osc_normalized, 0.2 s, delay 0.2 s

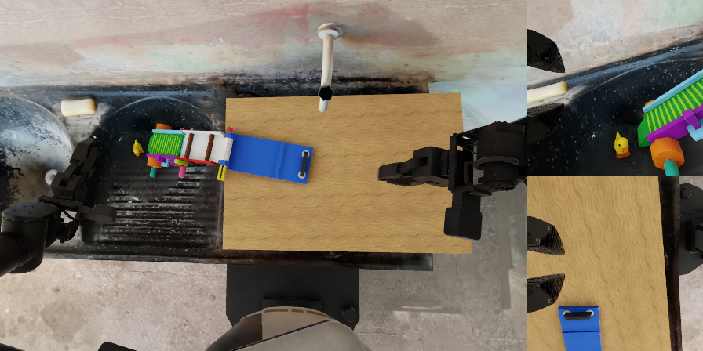R 361 -213 161, -5 41 -91, 18 90 39, 24. L 464 548 60, 89 -8 -46, -42 29 -86, 39. Camera 281 -5 890, 12 9 -99, 1 -100 -9

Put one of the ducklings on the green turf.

[0.000, 0.000, 0.000, 0.000, 0.000, 0.000, 0.47, 0.047, -0.066, -0.146, 0.232, 0.292, -0.310, 0.17]
